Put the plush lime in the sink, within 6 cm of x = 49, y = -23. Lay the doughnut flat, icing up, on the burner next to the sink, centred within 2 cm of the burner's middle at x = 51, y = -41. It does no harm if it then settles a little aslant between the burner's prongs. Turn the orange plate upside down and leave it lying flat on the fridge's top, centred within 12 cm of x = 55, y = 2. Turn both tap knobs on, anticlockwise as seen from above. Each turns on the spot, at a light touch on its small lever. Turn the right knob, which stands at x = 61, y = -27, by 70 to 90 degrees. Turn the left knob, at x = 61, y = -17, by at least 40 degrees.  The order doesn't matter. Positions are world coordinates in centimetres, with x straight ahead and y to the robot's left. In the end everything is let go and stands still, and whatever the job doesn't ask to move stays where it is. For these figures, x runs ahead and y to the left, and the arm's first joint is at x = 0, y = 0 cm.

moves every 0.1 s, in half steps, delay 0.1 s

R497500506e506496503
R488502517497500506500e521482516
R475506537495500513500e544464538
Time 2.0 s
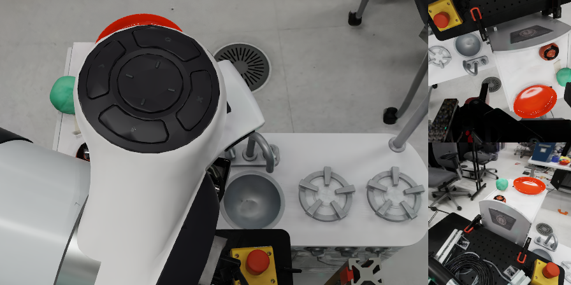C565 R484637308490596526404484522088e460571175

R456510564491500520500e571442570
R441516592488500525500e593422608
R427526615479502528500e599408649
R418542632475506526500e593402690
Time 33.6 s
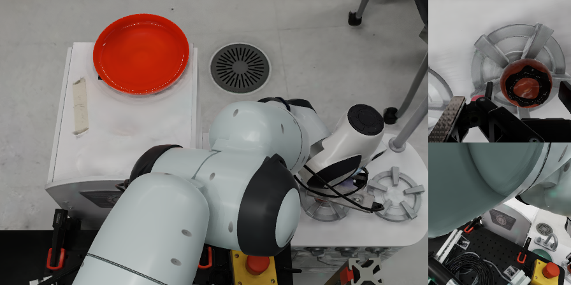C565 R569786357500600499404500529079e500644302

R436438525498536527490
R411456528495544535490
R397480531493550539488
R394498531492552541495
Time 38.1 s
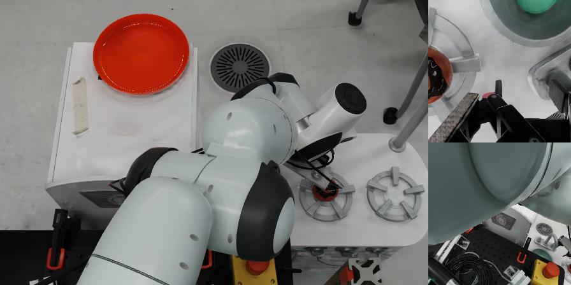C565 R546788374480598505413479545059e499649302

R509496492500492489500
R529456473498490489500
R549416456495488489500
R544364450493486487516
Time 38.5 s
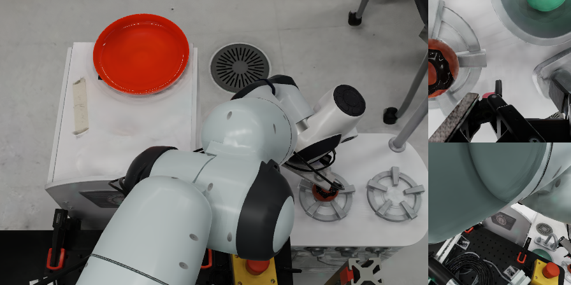C565 R549787373482598506411481542059e499646302

R527326450492484488516e487304512
R500322453492484488523e473300506
R479330454492486491513
R467370457493488493513
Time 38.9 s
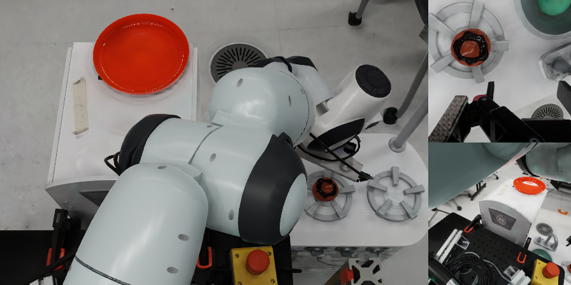C565 R557763370486599503408486536081e499627303

R469408458493490493507
R474448461493492493500
R483472467493494493500
R491486476493496493500
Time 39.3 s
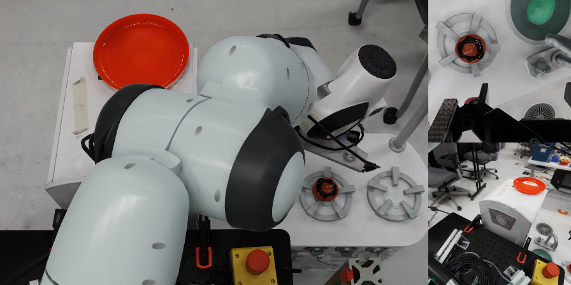C565 R553753368486599502407486534088e496614303

R496490481496496493500
R499490487497496491500
R499488490497496491500
R499488493499498493500
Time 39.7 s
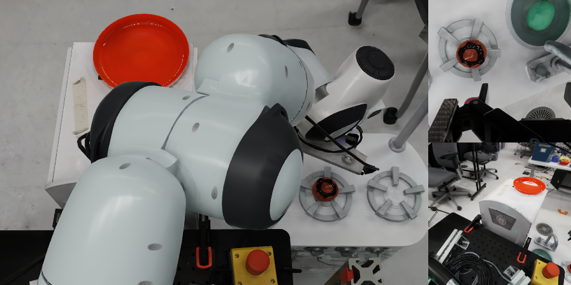C565 R553753366487599500407488534088e495612302

R497490497
R499494499
hold
hold
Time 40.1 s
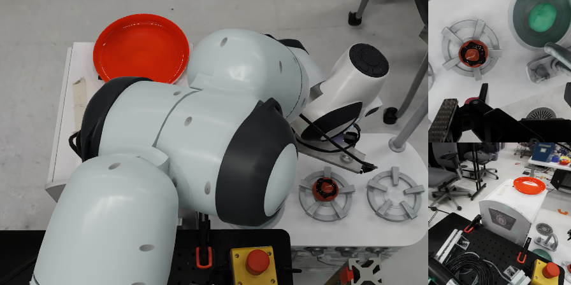C565 R552751365489599500406490532088e494610302

R503504500
R501504501
R501504501
R503504503
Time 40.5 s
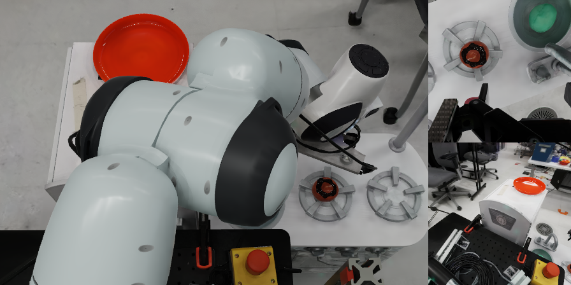C565 R552751365489599500406490533088e494610302

R503504503
R503504503
R503504503
R497486503
R493468504
R481418504
R467372503
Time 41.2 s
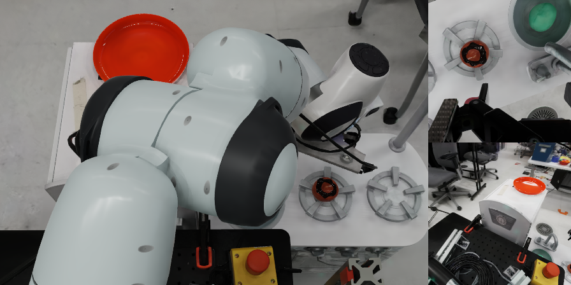C565 R553749366490600500406491533088e492606302

R452332498
R439310491497500506500
R431302482496500507500
R429304477496500507500
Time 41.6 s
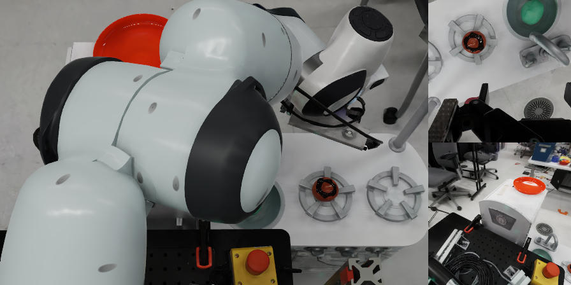C565 R549725369493600501406493533088e486593297

R421312478496500507500
R416318480497500506500
R396334488497500503495
R380346498497500500495
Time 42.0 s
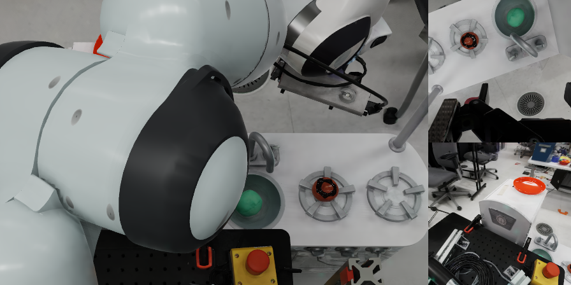C565 R540697370493600501406493533087e478576287

R354374508494498497490
R337398516493498493494
R327434523493498490488
R324460528492498488493
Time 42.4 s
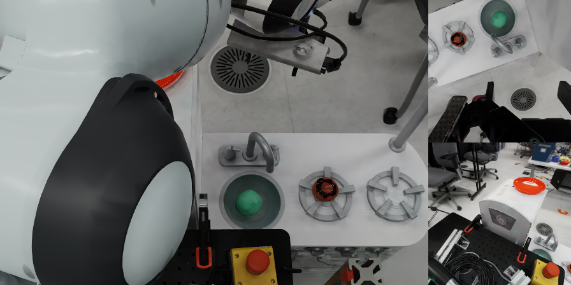C565 R522682375498600500405498532076e470567279

R326484531492498486486
R331498536491498484492
R333506539492498483486
R336510544491498481493
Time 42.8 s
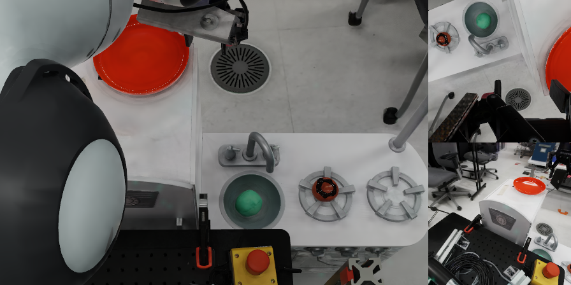C565 R494679381506600498405506531060e460566277

R341512553491498481486
R344512559491498478492
R345514563491498478486e412568555
R344514567489498477493e409582561
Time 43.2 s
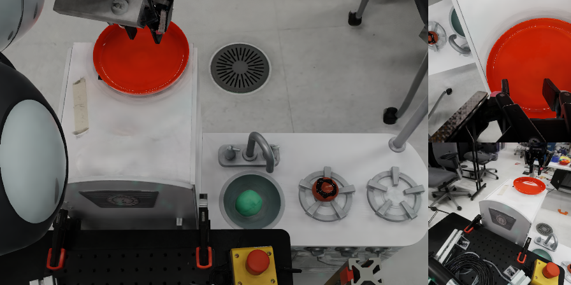C565 R464680389516599496406516529043e448570280

R358514565489500477489
R374512561491500478495
R411510551492500483494
R439508541493500487500
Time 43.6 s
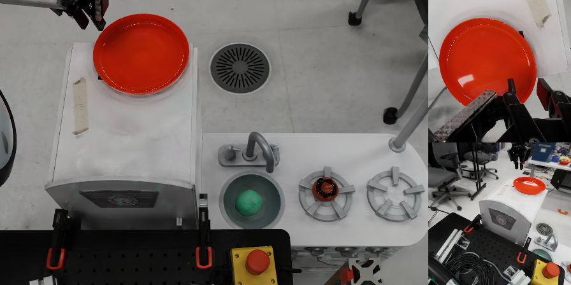C565 R443682396524597494407525528032e438578286

R472506526492500491500
R490502515493500496500
R496500507494500497500
R500498503494500497500
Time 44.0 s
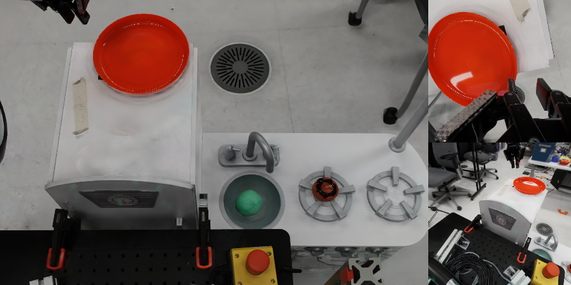C565 R439683399527596494408528527031e435584289

R501498501493500498500
R501498499493500498500
hold
hold
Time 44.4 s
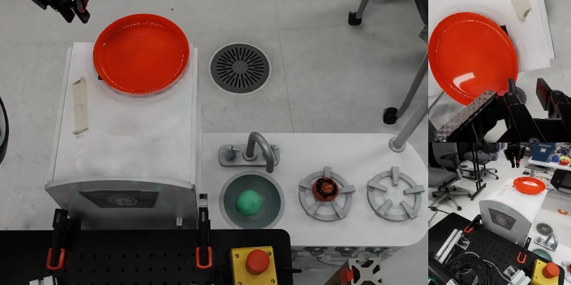C565 R439682399528596492408530527031e435585290

R499502501
R497502500
hold
hold
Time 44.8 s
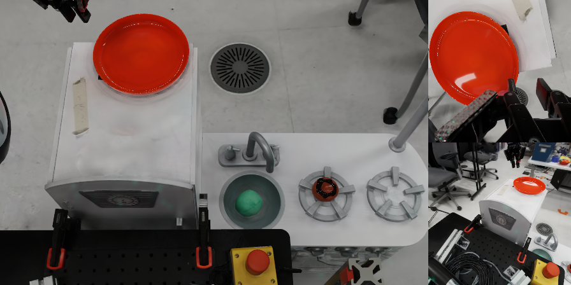C565 R439682400529595491409530527031e435586291

hold
hold
R497500497
R496500498
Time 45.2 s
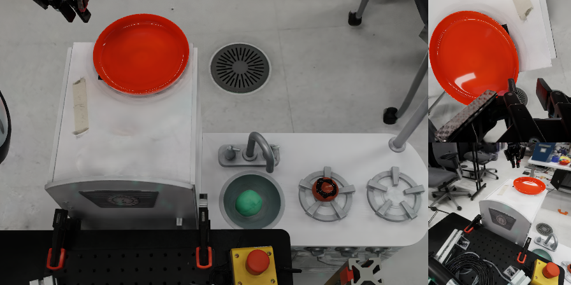C565 R439682400529595491408530526031e435586291

R496500498
R499508499
R503516497
R510540496
R516564493
R520582495501500501494
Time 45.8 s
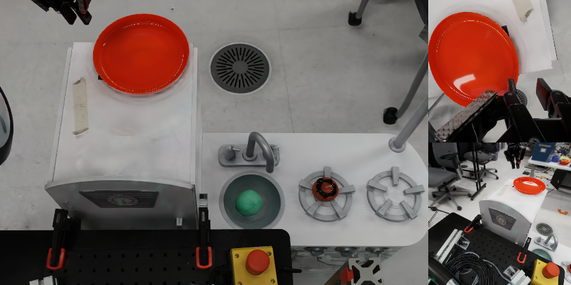C565 R440685399529595490408530526031e435587291

R521590496504500502494
R518576499
R514560500
R507538502
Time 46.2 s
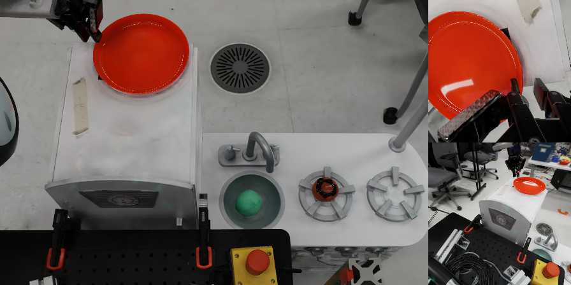C565 R443697398529595489409531526024e435589293

R503526503
R501516504
R501512504
R501512504504500502476
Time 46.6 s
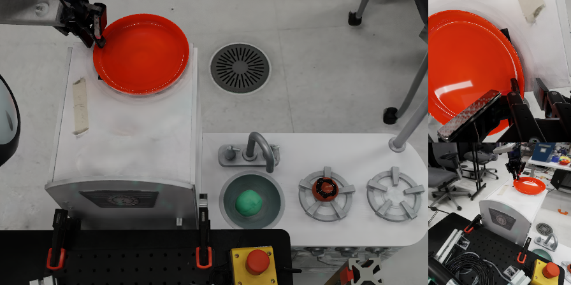C565 R444699398529595489409531526024e434590294

R501512504504500502476
R501512504504498502479
R501510504504498502489
R500510503
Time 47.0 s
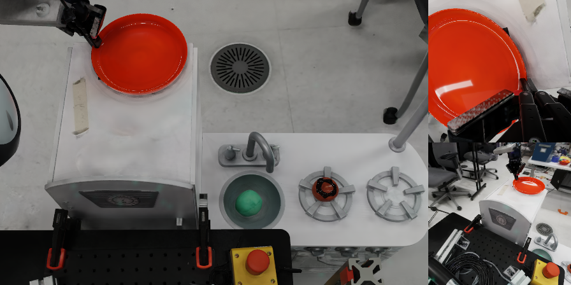C565 R444699398529595489408531526003e434590294

R501510501
R500488500
R500468500
R501446499
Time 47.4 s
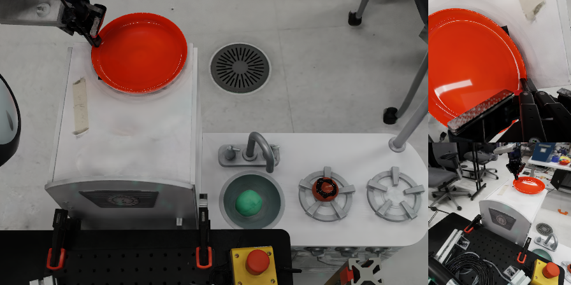C565 R444699398528595490408530526002e435590293

R502426496
R503434494
R505450487
R505468482
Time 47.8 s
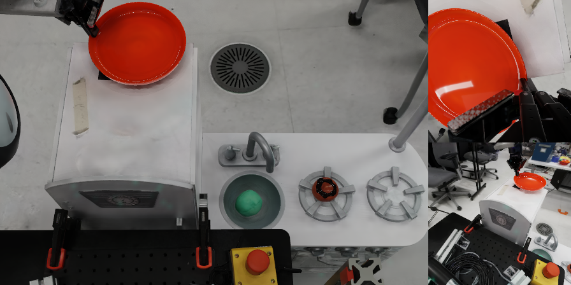C565 R443693400527596493408528527002e435588292

R506480480
R506484480496502496498
R506484480
R505482485
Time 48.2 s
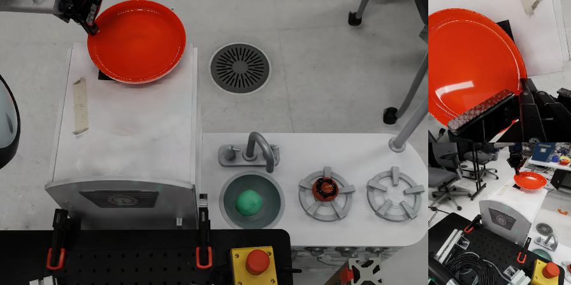C565 R443692400527596492408528527002e436587292

R502484487
R502488493
R502496496
R504500499
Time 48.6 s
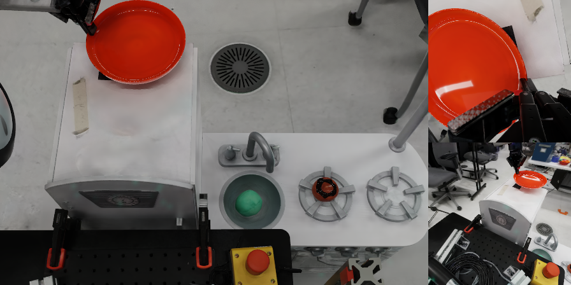C565 R443690398527596491408529527002e435586291

R504502502
R503502503
hold
R498502504
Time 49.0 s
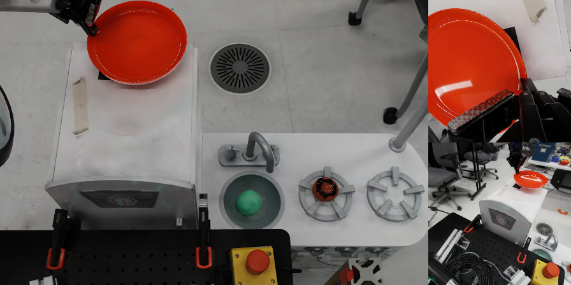C565 R444690398528595491408530526002e435586291

R498502504
R498502504
R498502504
R498502504
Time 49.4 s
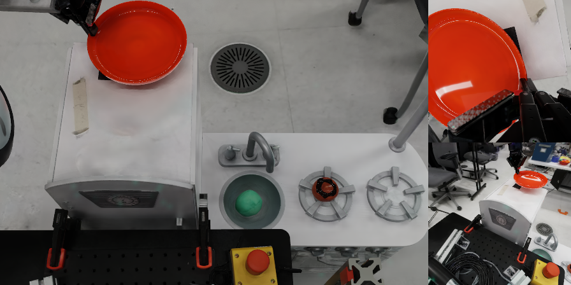C565 R444690398528595491408530527002e436584290

R498502504
R501490501503500509498
R503478497505500514498
R515448486510500534498
R522420474515500554498
R534398454519500570498
R540384440522500578498
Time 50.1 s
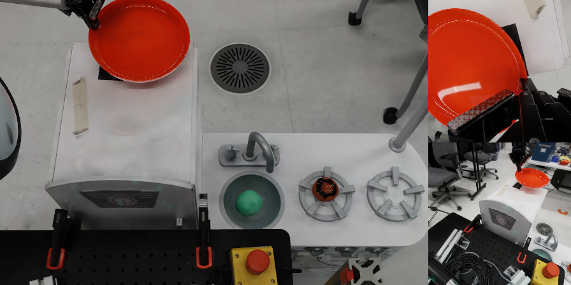C565 R448682397512599496405513530002e442577285

R542384428524500581498
R538388423524500581498
R535400423529500580498
R535408426529500577498
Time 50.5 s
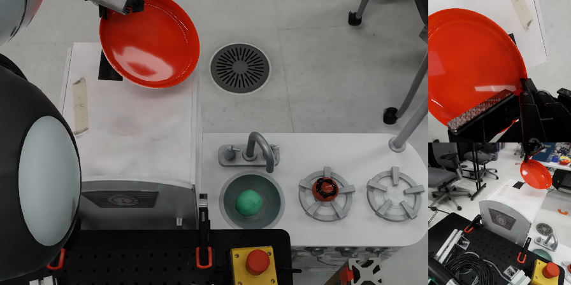C565 R456665389473596506409472531002e457563273

R536420430530502576498
R536428433530502576498
R534442440530502576498
R537454446532502575498
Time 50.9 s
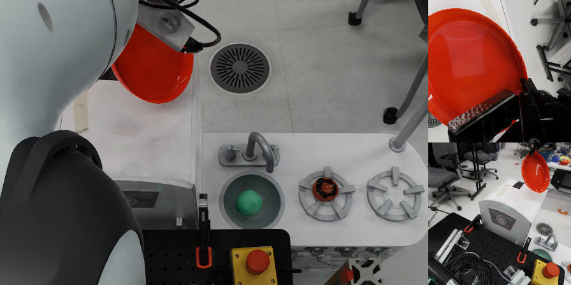C565 R463655379440578518427437527002e467557263

R537470454533502573498
R537482463533504573498
R536496474535506572498
R537510484535506572498
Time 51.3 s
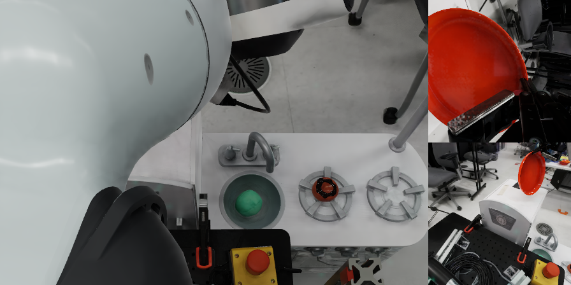C565 R467652369416547527457412519002e473558263

R536526494535508572498
R535538503535508572498
R531544512533508565498
R528548518531508559498
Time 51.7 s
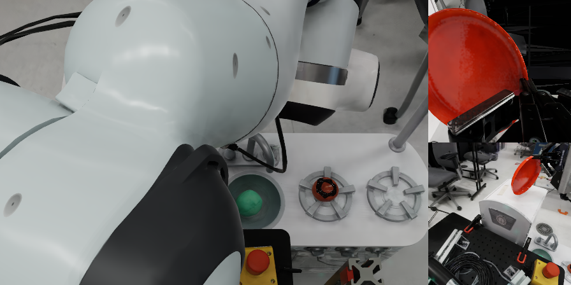C565 R469656364406510532492401507002e480566274

R525536526527508543498
R523524530522506532498
R523512530516506517514
R520504528513506507507
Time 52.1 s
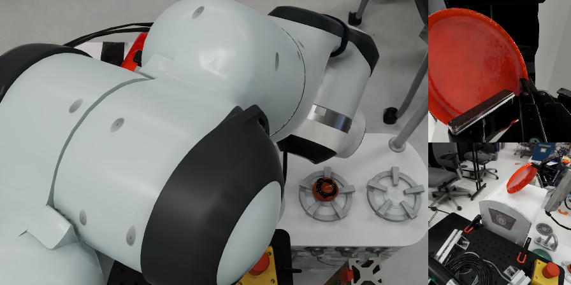C565 R470661364406489534512401500004e486575284

R523500525511506503507
R528496521511506503500
R543498514510506502510
R555504506510506502507
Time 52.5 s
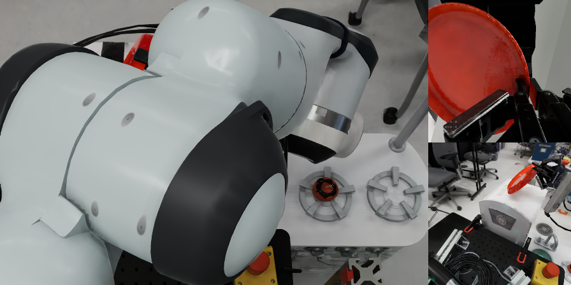C565 R470661365406489533512401500013e487577286

R577524497508506500517
R591540486507504499511
R597562480507502496520
R594576480506502495511
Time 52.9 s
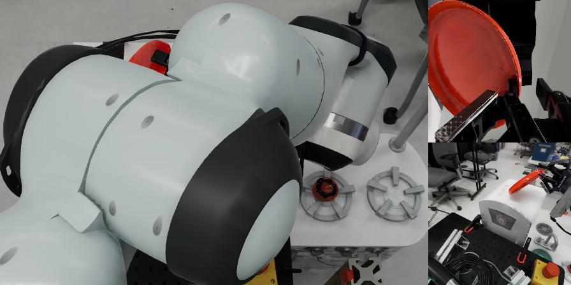C565 R480665362407490535511401500031e491580287

R580590486505500490513
R567598489503500489500
R553604495503498486500
R544608497505498485500
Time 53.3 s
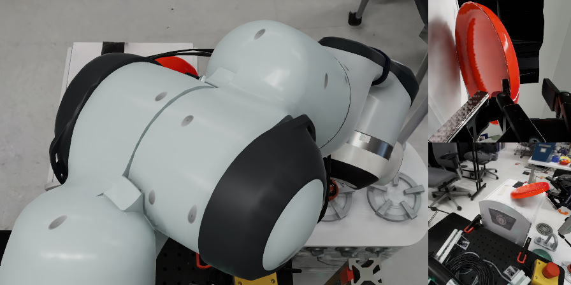C565 R488677359407495536507400502044e495587290

R535598503503498483500
R531588507503500483500
R525574509503500486500
R521566511503500486500
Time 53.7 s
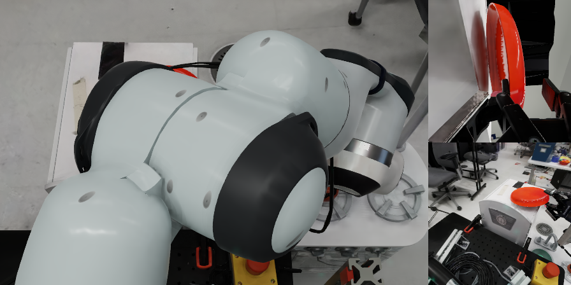C565 R490688358406500535502400504044e497594294

R519560512505500487500
R518556510506500489500
R515546510506500492506
R514548509505502490507
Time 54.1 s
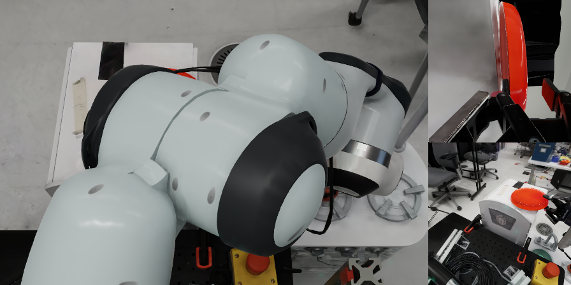C565 R491693358406502535499400504045e498596295

R523548504506502492505
R528548498504502493500
R554548488504502493500e522544509
R577542477504500493500e537550504
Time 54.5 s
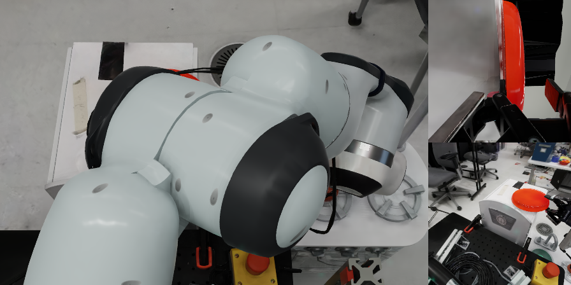C565 R493696358407504535498400505051e499598295

R594516475503500489508
R601488473503500486508
R581456481499500476521
R554434490497500470515
